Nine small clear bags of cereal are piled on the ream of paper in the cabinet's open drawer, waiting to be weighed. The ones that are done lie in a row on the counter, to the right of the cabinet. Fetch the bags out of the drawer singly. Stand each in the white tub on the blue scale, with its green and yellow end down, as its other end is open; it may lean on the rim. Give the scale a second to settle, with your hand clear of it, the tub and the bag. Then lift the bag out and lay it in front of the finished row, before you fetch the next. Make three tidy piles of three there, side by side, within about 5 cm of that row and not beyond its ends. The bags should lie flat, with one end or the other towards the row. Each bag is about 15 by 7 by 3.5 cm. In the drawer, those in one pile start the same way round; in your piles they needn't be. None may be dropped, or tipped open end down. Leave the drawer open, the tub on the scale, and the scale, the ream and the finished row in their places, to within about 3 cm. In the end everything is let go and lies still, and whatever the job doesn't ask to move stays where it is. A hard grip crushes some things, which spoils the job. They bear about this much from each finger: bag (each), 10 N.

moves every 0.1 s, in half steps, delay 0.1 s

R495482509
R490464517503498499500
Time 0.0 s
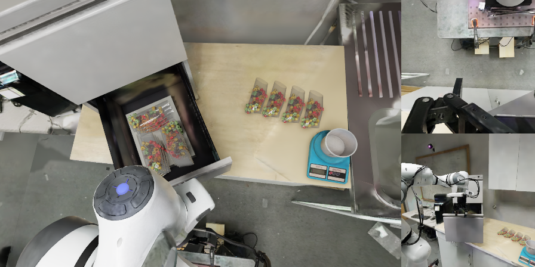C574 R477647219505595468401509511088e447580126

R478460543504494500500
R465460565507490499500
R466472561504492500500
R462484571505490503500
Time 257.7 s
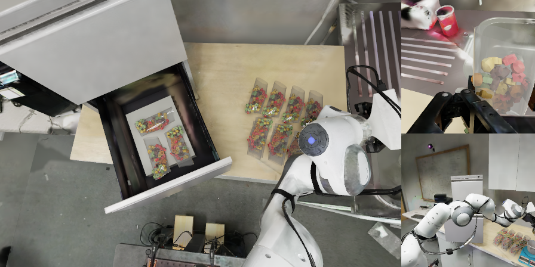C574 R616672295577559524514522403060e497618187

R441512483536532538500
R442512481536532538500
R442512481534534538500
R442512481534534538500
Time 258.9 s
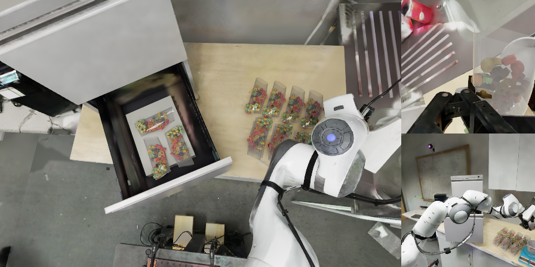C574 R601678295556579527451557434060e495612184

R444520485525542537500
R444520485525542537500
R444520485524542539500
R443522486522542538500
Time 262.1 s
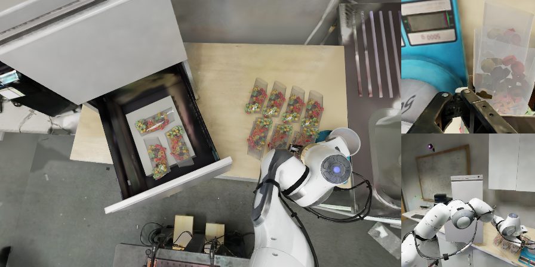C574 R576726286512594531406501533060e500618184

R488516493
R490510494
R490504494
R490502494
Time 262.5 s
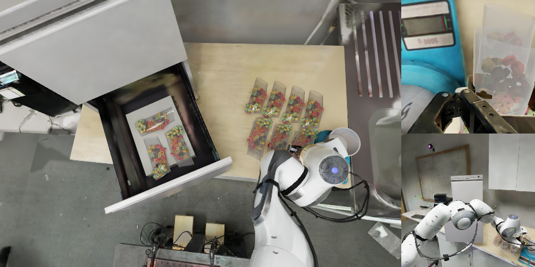C574 R576728286511594531406501533060e500619184

R490500494
R490500494
R491500492
R491500492
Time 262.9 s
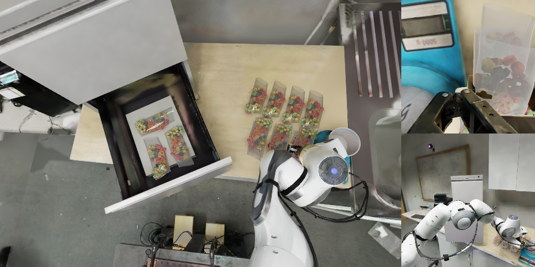C574 R576729286511594532406500534060e500618184

R492496493
R495494493
R497492494
R500494496
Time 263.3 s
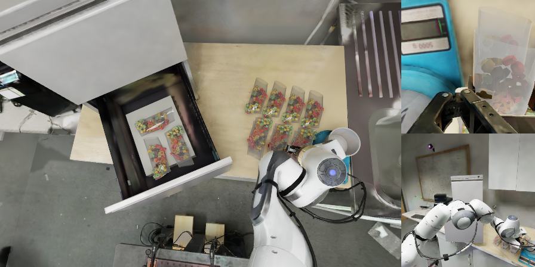C574 R575729286511594532406499534060e500618184

R500496496
hold
hold
hold
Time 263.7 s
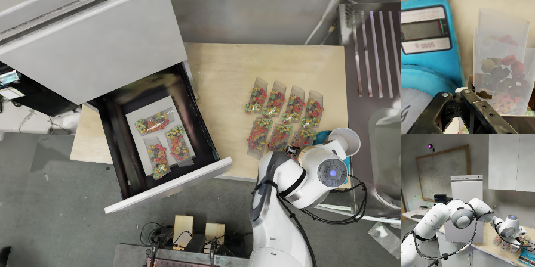C574 R575728285511594532406500534060e500617183

hold
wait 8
R501502503500500500514
R501500503500500500514
R501500503500500500512
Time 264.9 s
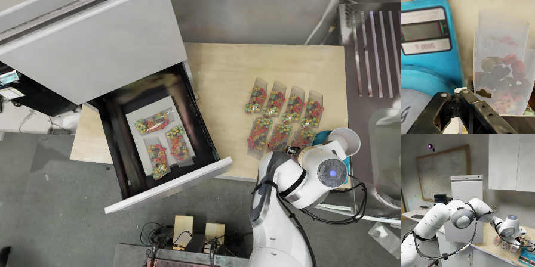C574 R575728285511594532406500534072e500617183

hold
hold
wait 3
R501478503
R498454503
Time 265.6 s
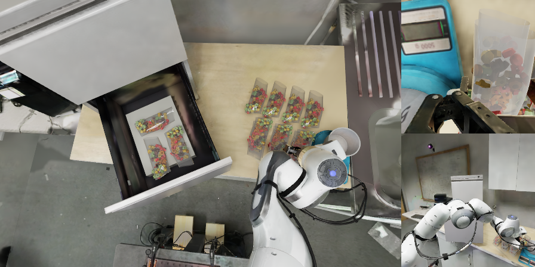C574 R575728285511594532406500534075e499616183

R488424505497500498500
R475398504493500496500
R453376506487498495507
R437364506482500492507
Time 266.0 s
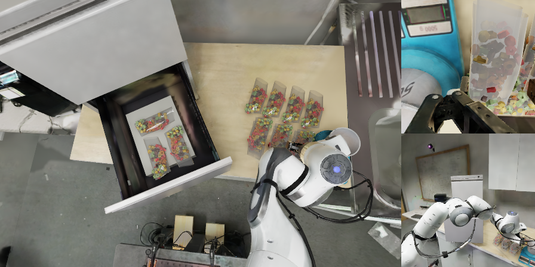C574 R573716288512594531405502532076e495612183

R420362503478500490506
R412366501475498488500
R409380495475498488500
R414392490476498489500
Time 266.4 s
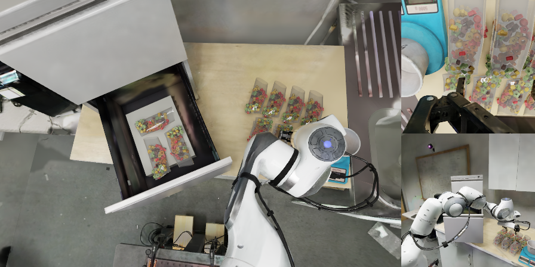C574 R559695292515596523404508527082e485603182

R416404487478496490500
R419410484480496491500
R418416483480494491500
R415418484482494492500
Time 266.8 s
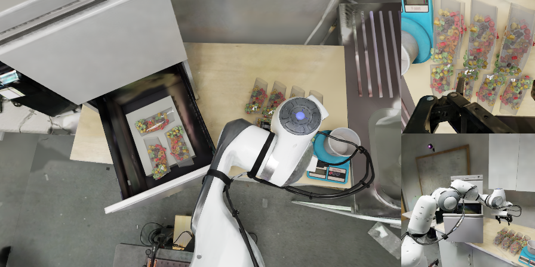C574 R544680293516598515403513520082e476596180

R409422483483492493500
R406426484485492494500
R411436482487492495500
R417446481487492495500
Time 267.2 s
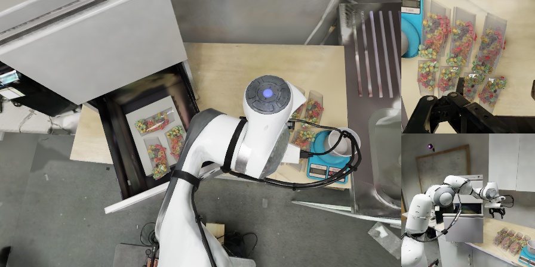C574 R528668293515598510402514512082e469592178

R431458480489494496500
R433466481491494495500
R431470480491494495500
R434474479491494495500
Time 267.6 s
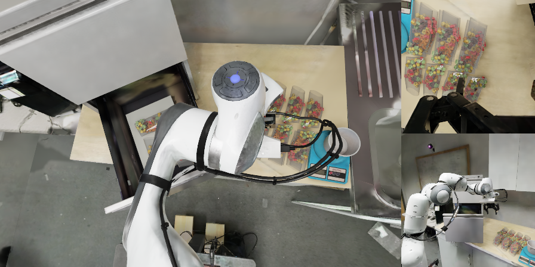C574 R515662292514599507401514505082e464589175

R427478475490492497500
R423480473492490498500
R426484472492492498500
R422490472494490499500
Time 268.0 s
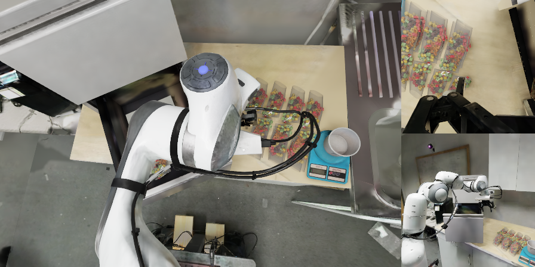C574 R503658292513599504401513499082e461588173

R417494472496490500500
R420498471496490500500
R418504470495488502500
R415510471496488503500
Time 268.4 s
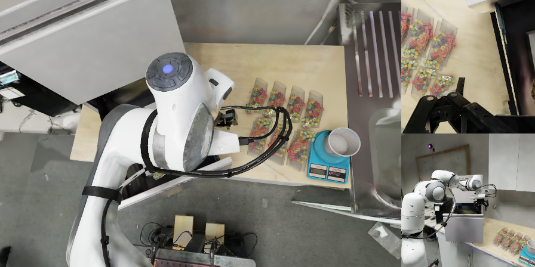C574 R490657290512599503401512492082e457586171

R422514472496488503500
R422522472496486503500
R421530474496484503500
R428532478498486503500
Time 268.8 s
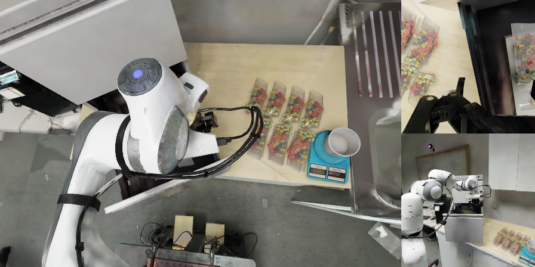C574 R476659288509600501402509484082e454585169

R432544482500486504500
R436554487500484504500
R444556489500486504500
R451568493501486503500
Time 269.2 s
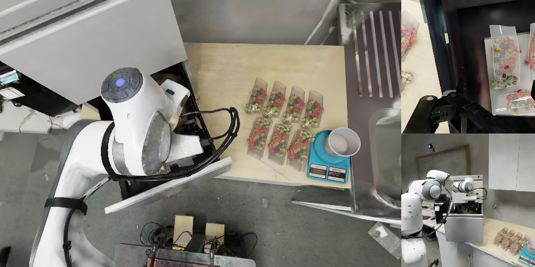C574 R465665286505600499403505475082e452584168

R457578499503486504500
R465580501503488504500
R474588506502488505500
R479590509502490505500
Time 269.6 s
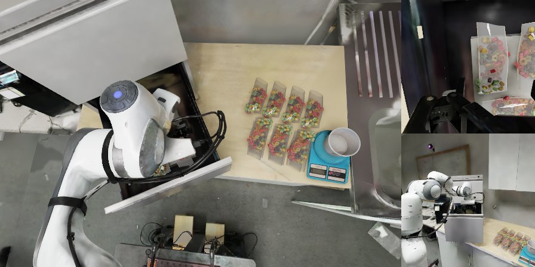C574 R458676286503600499405503469082e452585169

R484588512502492505500
R490566510501494503500
R493556508
R495546509
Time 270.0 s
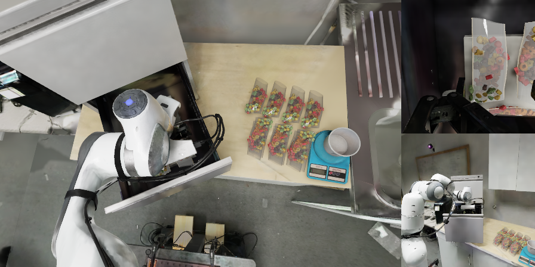C574 R456687287500600498406500465082e453586173

R498542508504498500500
R499540506
R500536504
R503532504503498499500
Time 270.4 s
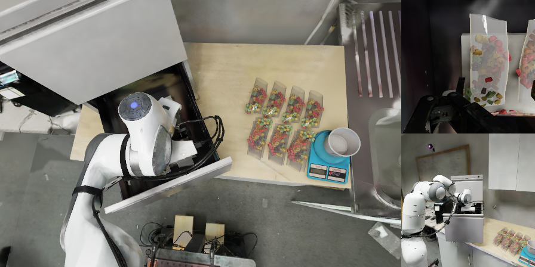C574 R455692287499600499406499465082e454587175

R503530504
R503528504
R503528504
R504524505
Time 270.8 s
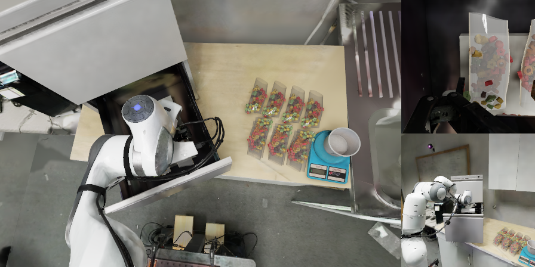C574 R455695287499600498407498464082e454588176

R504520505
R504514505
R505510503
R505508503
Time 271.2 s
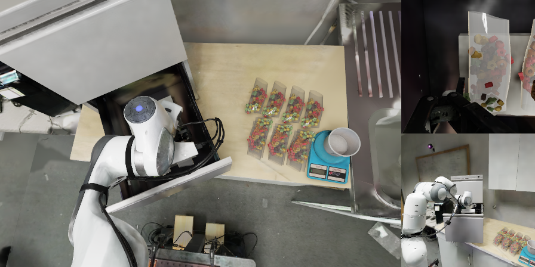C574 R455696287498600498407498464082e454588176

R505508503
R506508501
R506506501
R504504500
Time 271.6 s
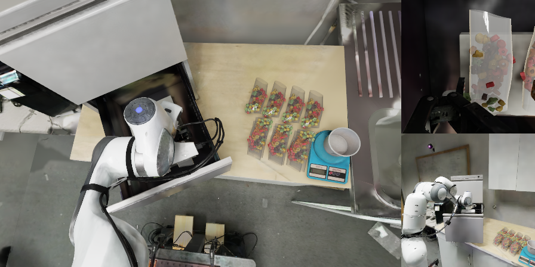C574 R455697288499600500407499464082e454588176

hold
hold
hold
hold
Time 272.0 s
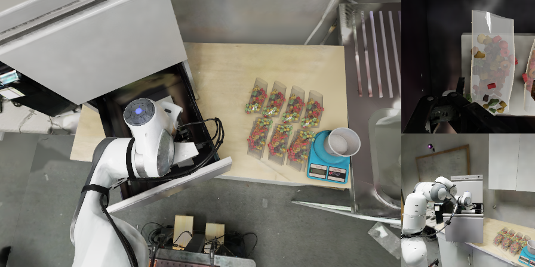C574 R455698288500600500407500463082e454588177

R499508502500500500500
R499518502
R498528503
R498536503
R498542503
R499544502
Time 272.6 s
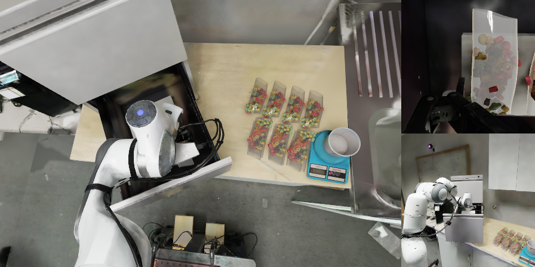C574 R455702288500600500407500463082e455589178

R499544502
R499540502
R500534500
R502530501
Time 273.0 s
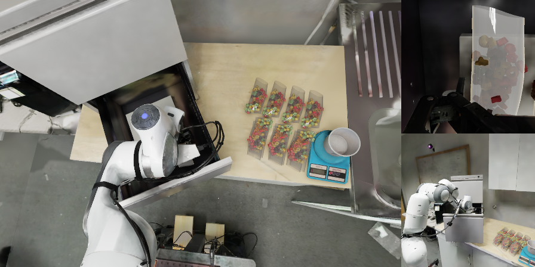C574 R455708288500600500407500463082e456591180

R502526501
R502522501
R503518502
R504514500
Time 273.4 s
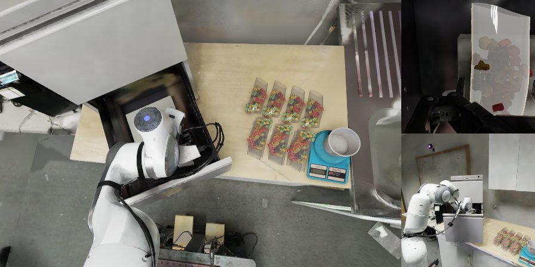C574 R455712288499600500407499463082e457592182

R504508500
R504504500
R503500499501502498479
R503498499499502497479
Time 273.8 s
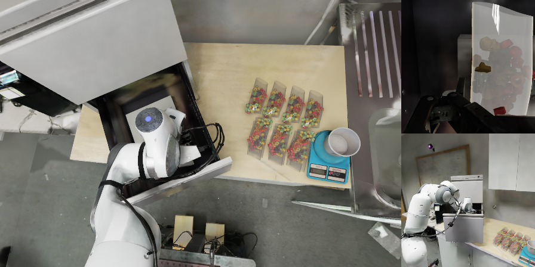C574 R455713288499600500407499463080e457592182

R503498499499500497481
R500498500498500499491
hold
hold
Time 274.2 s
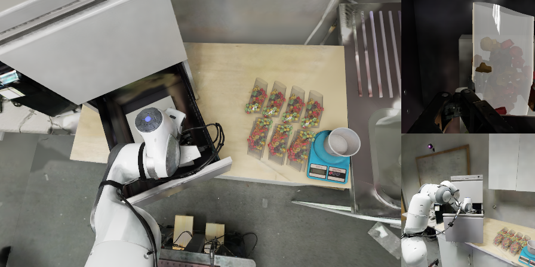C574 R455713288500600500407500463060e457592182

R500486500
R500474500
R498452499
R499430497
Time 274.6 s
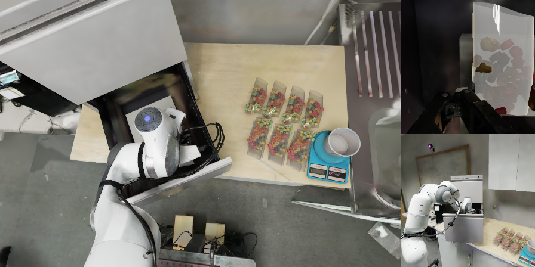C574 R456711289500600500407501463060e456591182

R498398495
R495374493
R492398491
R488432489
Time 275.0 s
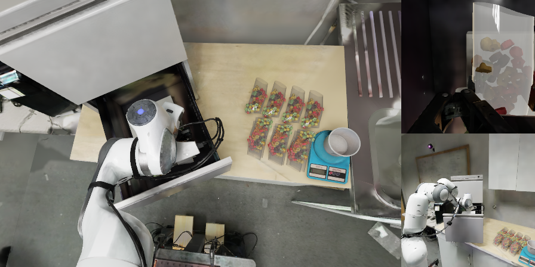C574 R457697290503600501407503464060e455589178

R488470489499496506500
R487492490496496507500
R489500491496496507500
R489498491496496507500
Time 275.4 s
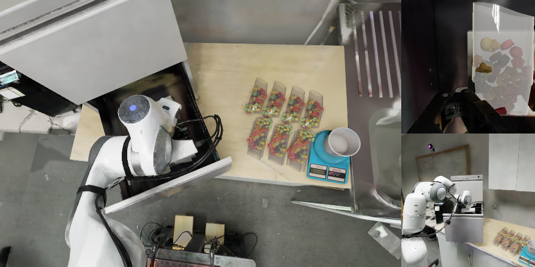C574 R456694289502600501406503465060e454588176

R492498493497496505500
R495498497
R498496499
R500496500
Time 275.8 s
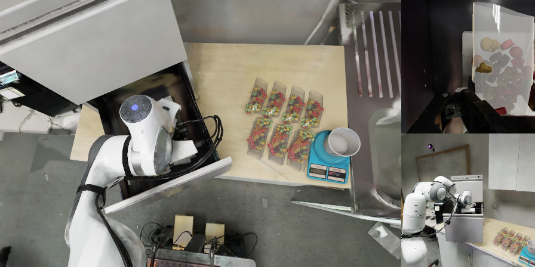C574 R455694288500600499407500463060e454588176

R502496501
R502496501
R502496501
hold
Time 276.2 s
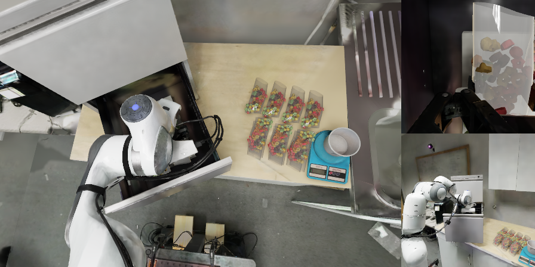C574 R455694288500600499407500463060e454588176

hold
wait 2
R502464501501498498500
R505428503500498496500
R515388511501492489500
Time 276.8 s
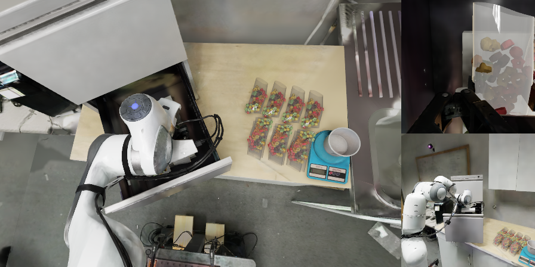C574 R455691289500600499407500463060e453587175

R523362515501488482500
R540354523500480475500
R557358530500476468500
R574378535497472464500
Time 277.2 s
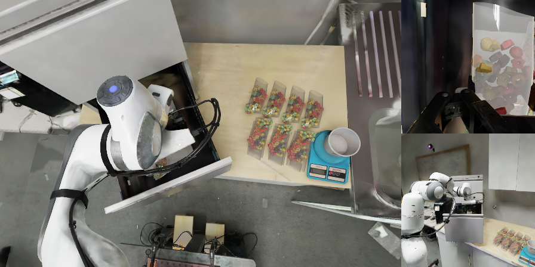C574 R460669290509600500411508455060e452586172

R588398540497472464500
R592426540495474468500
R594448541493474471500
R583468540495478476500
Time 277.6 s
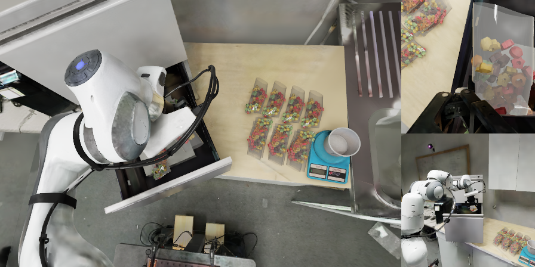C574 R472653293525597501421521443060e452586173

R586478539495480476500
R591482535495480476500
R585484532495480476500
R590486528495480476500
